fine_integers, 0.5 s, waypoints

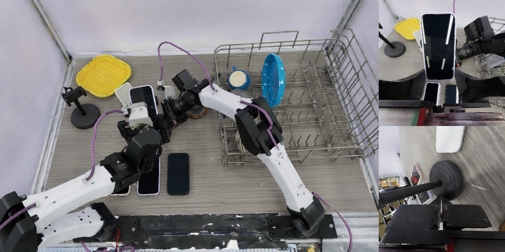R 348 129 32, -16 75 -65, 55 -47 -69, 0. L 284 164 173, 95 7 -30, 10 -99 10, 76. Camera -161 16 945, 50 2 -87, -1 -100 -3
34798,12874,3224,-21490,-7466,-1249,0,28412,16426,17317,25101,2207,18477,7561

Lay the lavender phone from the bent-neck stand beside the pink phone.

34793,12100,335,-22165,-7428,-1023,0,26911,16601,19210,27626,1938,14077,3546
